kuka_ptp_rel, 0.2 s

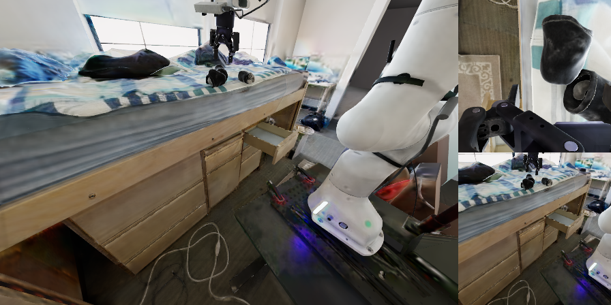R joints -19 6 30 -92 -4 103 86, 605 98 57, 9 1 -100, 97 25 9, 88. Camera -48 488 111, 66 -46 -59, -54 -84 4

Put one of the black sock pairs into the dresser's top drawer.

PTP_REL {A1 -0.08, A2 -0.01, A3 0.16, A4 -0.11, A5 0.00, A6 0.05, A7 0.03}
GRIP(87.6)
